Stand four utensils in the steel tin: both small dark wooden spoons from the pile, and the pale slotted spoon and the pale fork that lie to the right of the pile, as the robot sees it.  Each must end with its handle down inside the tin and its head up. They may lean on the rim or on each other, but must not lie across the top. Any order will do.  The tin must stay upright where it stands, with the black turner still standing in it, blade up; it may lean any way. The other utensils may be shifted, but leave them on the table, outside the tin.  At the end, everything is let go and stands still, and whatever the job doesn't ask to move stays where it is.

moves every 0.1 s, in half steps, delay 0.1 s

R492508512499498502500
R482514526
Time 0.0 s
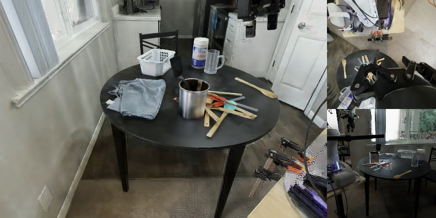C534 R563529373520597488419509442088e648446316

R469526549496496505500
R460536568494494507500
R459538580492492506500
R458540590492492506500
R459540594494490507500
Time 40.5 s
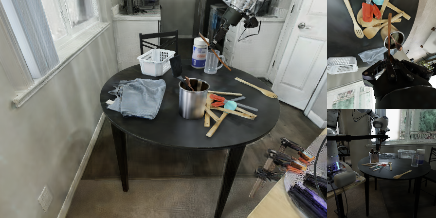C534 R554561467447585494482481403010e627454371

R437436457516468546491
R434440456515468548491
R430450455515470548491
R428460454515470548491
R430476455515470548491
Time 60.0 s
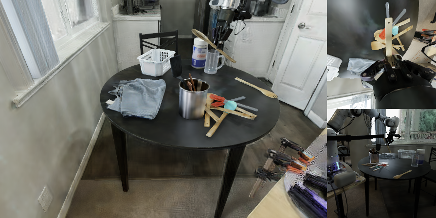C534 R567567486479594472534480408021e617475394

R437416393479466550490
R436422390479466550490
R435434392480468546490
R437444393483468545490
R449458409485474537490
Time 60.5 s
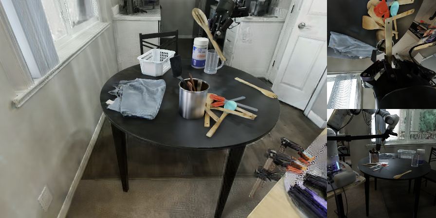C534 R555553472462582456557483419021e620471392

R447468408485474537490
R446474405485474537490
R451478415488478534490
R449492415486478535490
R446502412485476539490
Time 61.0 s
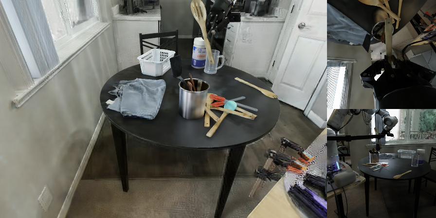C534 R545550459455570444571489430021e621471392

R454506422486478535490
R457530432486480534490
R459546438486480534490
R469538449488484528490
R479552465489488524490
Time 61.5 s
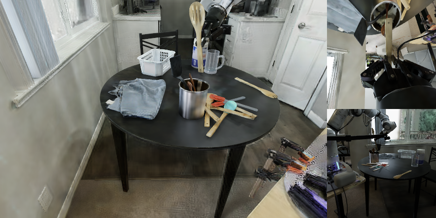C534 R537555449452558434580498440021e620474394

R488560478493492519490
R491550487494494515490
R491558495496498513490
R491566504499500512490
R488558505499500510490
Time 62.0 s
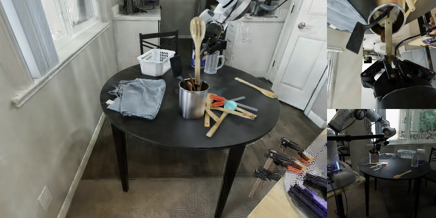C534 R537568446452552429583500444021e619480399

R490566507500500508490
R491574510500498506490
R491566510502498507490
R493566509502498507490
R495562509503498505490
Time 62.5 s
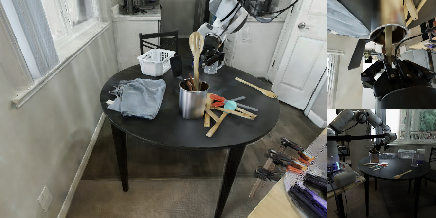C534 R537582448450550429582501443021e618489404

R498556508503496505490
R498540506503496503490
R497534503503496503490
R497528503503496503490
R498526501503496503490
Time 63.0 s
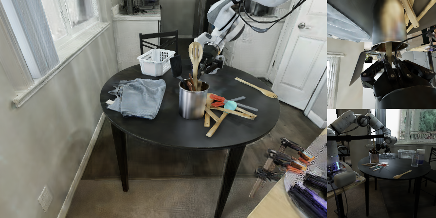C534 R537590449450550429582501443021e618495407

R496524501503496503490
R496524499503496503490
R496518499503496503490
R497518497503496503490
R497518497503496503490
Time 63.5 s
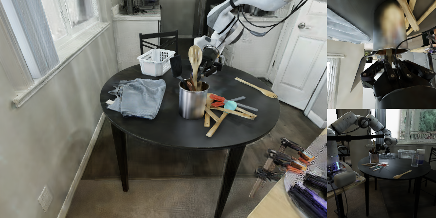C534 R538594450450550429582501443021e617498408

R497516497503496503490
R497512497503496503520
R497508497503496503520
R495504495503496503520
R495502495503496503511
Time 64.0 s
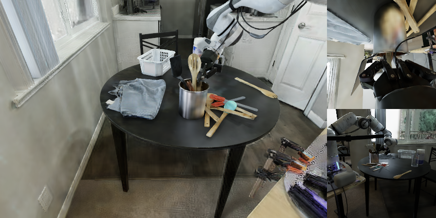C534 R538596451450550429582501443034e617499409

R496502493
R496502493
R496502493
R496502493
R497502495
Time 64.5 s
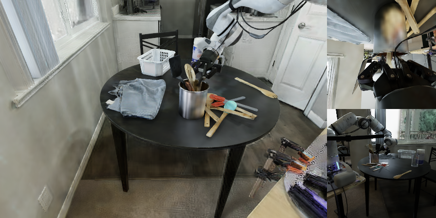C534 R537596451450550429583503444041e617499409

hold
hold
hold
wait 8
R508488509501506498500
R516478515499512496500
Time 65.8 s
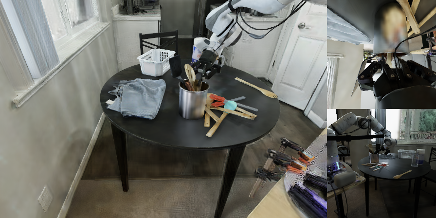C534 R537597450451550429583503444041e617499408

R536458533499524489500
R553436546498536485500
R567428550497544482500
R574426546495546482500
R567436534494542484500
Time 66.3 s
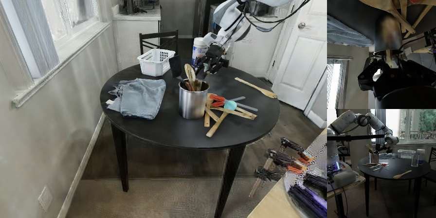C534 R545592459444554438574499433041e621492407

R568448530494542484500
R567456527494542484500
R562462524494540484500
R568464526494540484500
R571466529494542484500
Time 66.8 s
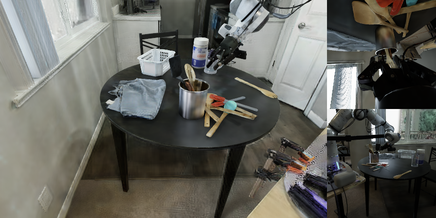C534 R559585467437560451556492418041e628481402

R567468527496540486500
R571470529495542488500
R573474527496542486500
R568476526495540488500
R571478527495542488500
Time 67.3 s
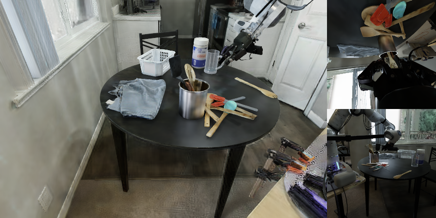C534 R574583473434567465536487408041e632473397

R573482527495544488500
R568484526495540488500
R570486526495540488500
R573488529495542488500
R567490527497540489500
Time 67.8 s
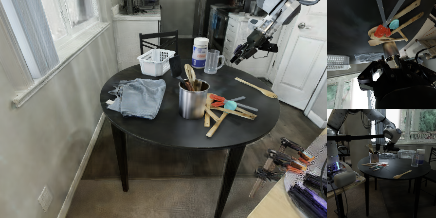C534 R590583479435573479513484402041e635469393

R569492528497542489500
R571496529497544489500
R566496525496540491500
R568502526496542491500
R571506529497542489500
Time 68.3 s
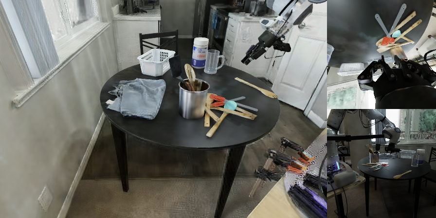C534 R605586484439579493489484402041e637466390

R565506527496540491500
R566510529496540491500
R568514532498542491500
R562514530498540491500
R562522532498542491500
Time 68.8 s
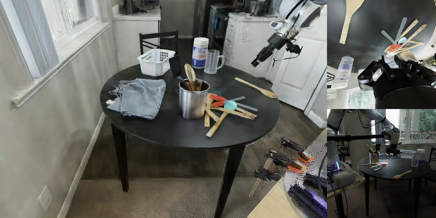C534 R621591489447585506466485407041e638466390

R562530537497544489500
R556534537496540491500
R555544541497540489500
R555550547499542489500
R549550547499540489500
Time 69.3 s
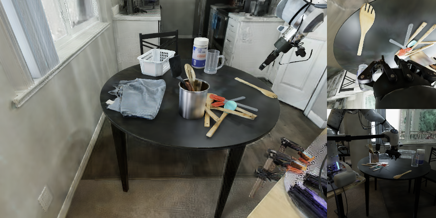C534 R634597493458589516445489417041e639467392

R547554553499540489500
R547556561499542489500
R542550564499540489500
R540556572499538489500
R539560576501538490500
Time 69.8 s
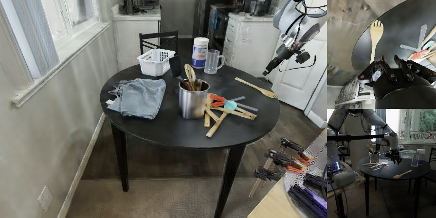C534 R645607499471593524427494431041e638473397

R533558574501536490500
R522560569502528494500
R510556561501522496500
R503550555502516499500
R500542550502514499500
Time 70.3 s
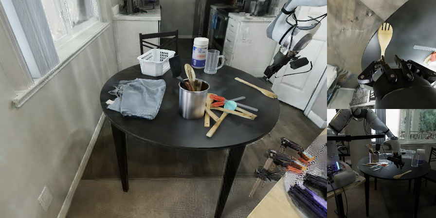C534 R652617505481594527418499443041e636482403

R498534545502512501500
R495524540502512501500
R492520535501510502500
R491518533501508502500
R489518530503506503500
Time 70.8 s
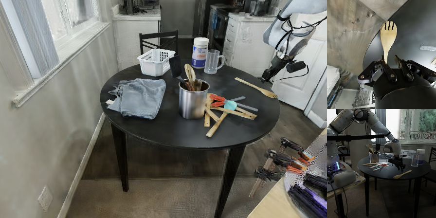C534 R653623508483595527416500446041e635488407

R489520530503506503500
R487522530503506503500
R487518530503506503500
R486512527503506503500
R486506527503506503500
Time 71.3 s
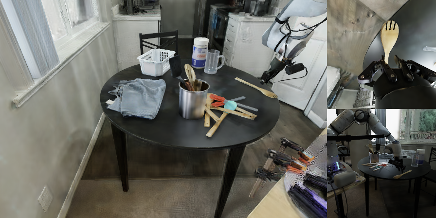C534 R653626509483595527415500447041e635490408

R487504525503506503500
R487502525503506503500
R487502525503506503500
R488504521
R492504514
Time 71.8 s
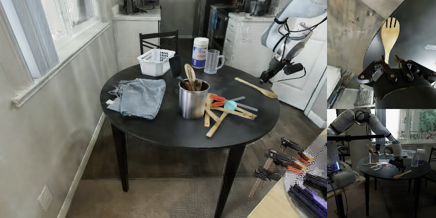C534 R652626511483594528415500448041e635491408

R498504508
hold
R504498499
R505498497
R503496497
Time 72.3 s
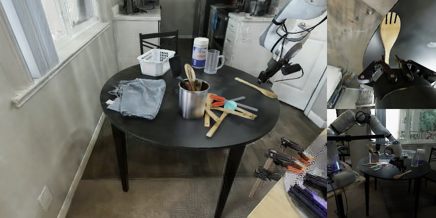C534 R651627513483594529414500449041e634493409

R501498496
R499498496
R499498496
R499498496
R499498496
R499498496
R496510499
R493524502
R490540505499498502500
R489554509
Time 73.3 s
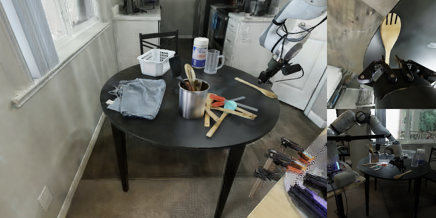C534 R651628512483594529414500449041e634494410

R490552514
R493544519
R496532520
R498524520
R499516518
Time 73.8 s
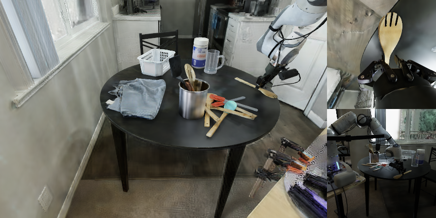C534 R650635512483595527414499449041e634498411

R498514516
R498512514
R499512512
R499510512504498501492
R499510512503498503492
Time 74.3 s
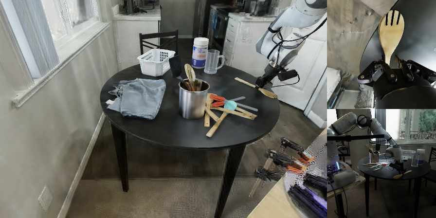C534 R650636513483595528414500449040e634500412

R499510512503498503488
R499508512503498503495
R502508509502498501490
R502506507502498501494
R501504504502498501474
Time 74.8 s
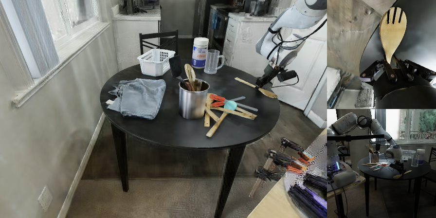C534 R650637514482594528414500449025e635501412

R500504500500500500478
R499504498500500500479
R499504498500500500480
R499504498498500499480
R499504498
R499504498
R499504498
R499504498
R499496496
R500488494
R503460490
R504432487
R508392479
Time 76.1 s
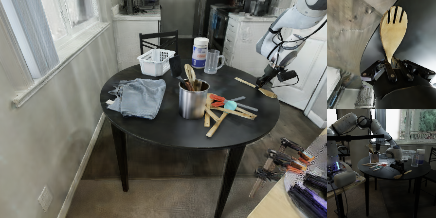C534 R650637515482594529414500448021e635500412

R510358472
R507360462
R502374455
R499412452493502502490
R497446453494502500490
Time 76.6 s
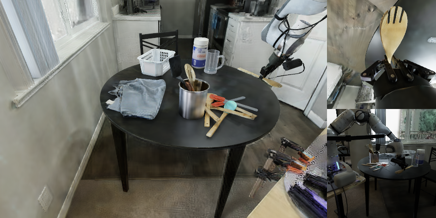C534 R652619516482593531415501448021e635490408

R498470458494502500490
R498478464494502500490
R498478470494502498490
R499474475
R498474479
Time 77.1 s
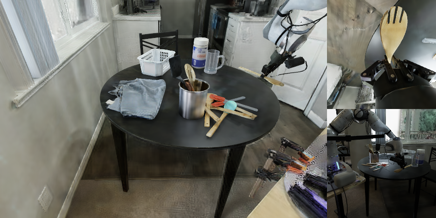C534 R652617513482594530415501448021e634486406

R499478483
R499488487
R500496492
R501504498
R501506502
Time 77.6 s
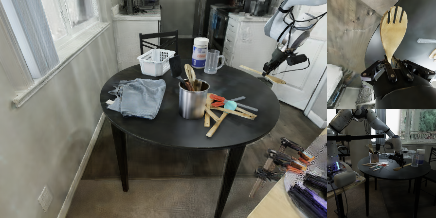C534 R651613510483594529414500449021e634482404

R501506504
R500504506
R500504506
R500504506
R500504506
R500504506
R500504506
R497488503496502501490
R494472500491506502490
R476434489479512502490
R460400480470518502490
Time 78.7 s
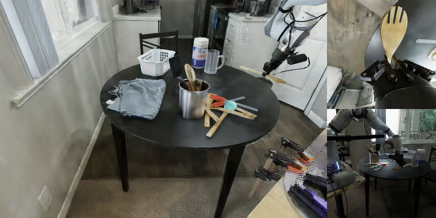C534 R651612509483596524413497451021e632481402

R433376464462524502490
R413366454460528503490
R398374442457530504490
R393384436455530504490
R390398435454530501490
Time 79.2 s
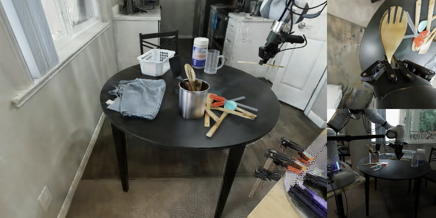C534 R637592503484599502407486466021e625474396

R389404437454530501490
R401420447460526501490
R413432454466522501490
R424442462471520500490
R446456472479514500490
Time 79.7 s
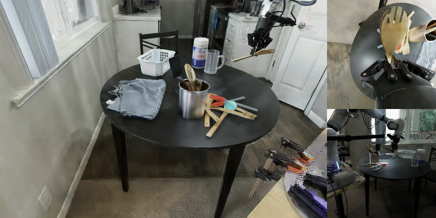C534 R617577491481596478403478487021e621471393

R443458473479514502490
R435456471477514502490
R424452468474516503490
R433462481480512503490
R426464481480512505490
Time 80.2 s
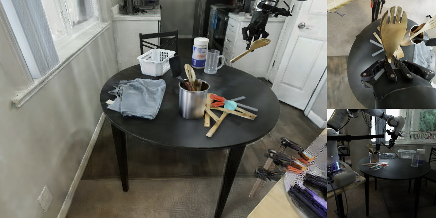C534 R607568483479591465402478500021e619471392

R421464477477514506490
R412462473473516507490
R424468482479514507490
R422468482479514507490
R417464478477516508490
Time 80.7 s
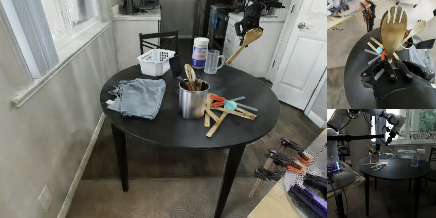C534 R595562477477585454403480512021e618473393

R408458474473518509490
R422466482479514509490
R422466482479514507490
R419464477477516508490
R411458470473518509490
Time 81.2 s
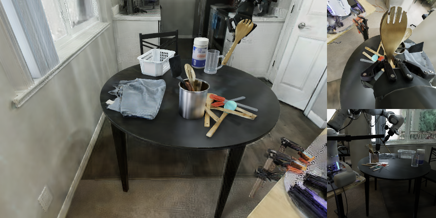C534 R583556470472578444404482524021e616475394

R423464478479516509490
R423464478479516509490
R420462473477516508490
R412456466473518509490
R424464474477514508490
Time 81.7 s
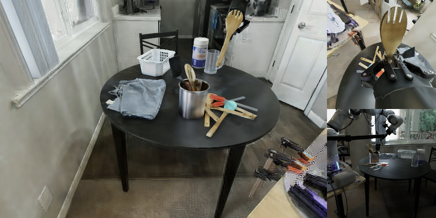C534 R570550463465569436408486536021e615476395

R422464474477514508490
R417464470477516508490
R409460463473518509490
R423466470479514509490
R423472463481514507490
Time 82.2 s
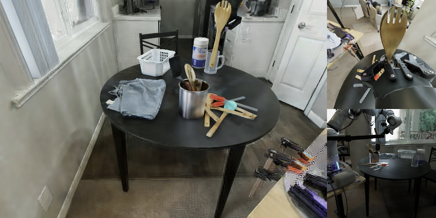C534 R557544457459559430411491545021e614477395

R418476458481512507490
R410476449481514509490
R427478458485512508490
R427494458491510508490
R424508460496510507490
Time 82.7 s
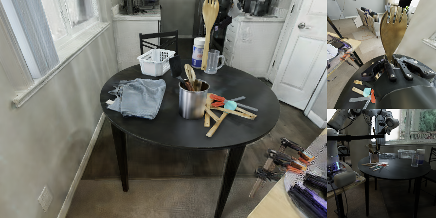C534 R545542450456551426413497549021e611477393

R424514462498510508490
R432534468498510508490
R442552477500510508490
R458546488500510508490
R471558500499508510490
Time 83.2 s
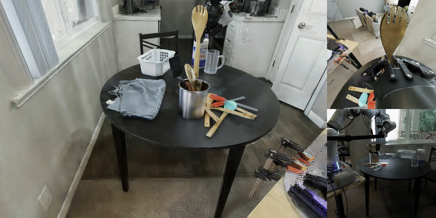C534 R535550444456551426414498550021e607477391

R479570509501506511490
R482564512501506513490
R483574516501506513490e503532526
R482578518501506513490
R484566518501504513490
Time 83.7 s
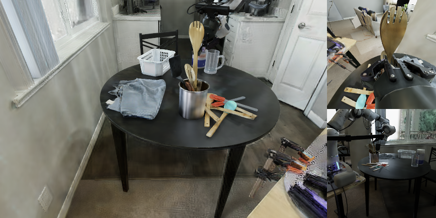C534 R534563444455550426414499552021e605481393

R488572520501504511490
R487576523503502511490
R485566525503502511490
R485564525503502511490
R482560526503502511490
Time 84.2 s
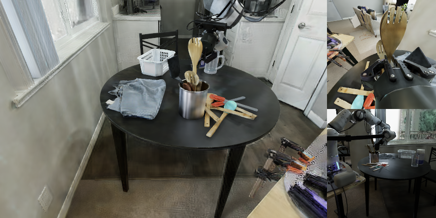C534 R535579445454550426415499552021e604488398

R483554524503504511490
R481540524503504511490
R481532522503504511490
R479524521503504511490
R480522519503504511490
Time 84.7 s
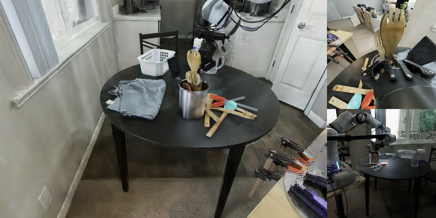C534 R536587446455550426415499552021e603493400

R480520519503504511490
R480518519502504513490
R480512517502504513490
R480512517502504513490
R480514517502504513490
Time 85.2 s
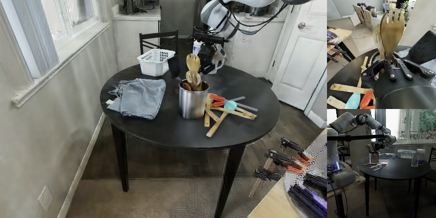C534 R536591447455550426414499552021e603496401

R480512517503504511490
R479508517501504511520
R479504517501504511520
R479500515501504513520
R481498515501504513512
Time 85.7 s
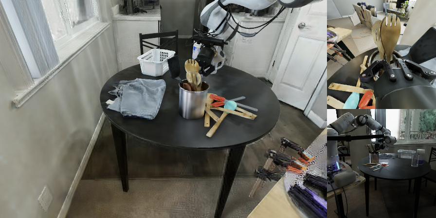C534 R536593447455550426414499551039e603498402

R483496516501506511500
R483494516501506511500
R486496513501504511500
R489498509502502507500
R495502505
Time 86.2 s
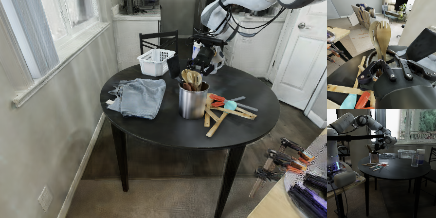C534 R534592449452549427415496553041e603499403

R496502501
hold
hold
hold
hold
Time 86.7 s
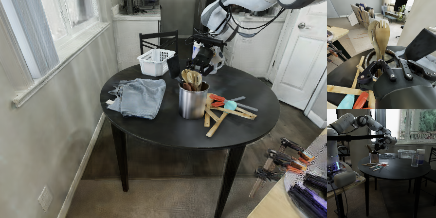C534 R533592449451548427415494553041e604499403

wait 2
R505494504
R509486511
R520466524
R531450536
R548434543
R562424547
R572424546495500495500
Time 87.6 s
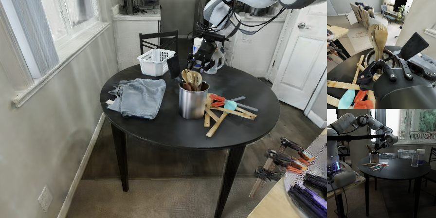C534 R536587455450549429416491553041e606499404

R577426543496498493500
R568440532496498493500
R556454522496496491500
R538472507496496491500
R524486496496496491500
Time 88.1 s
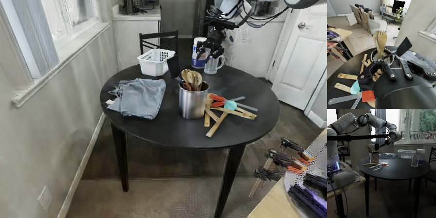C534 R546575464448548430417490555041e612499407

R515494492496496491500
R513496489496496491500
R513496489496496491500
R513496489496496491500
R511496491496496493500
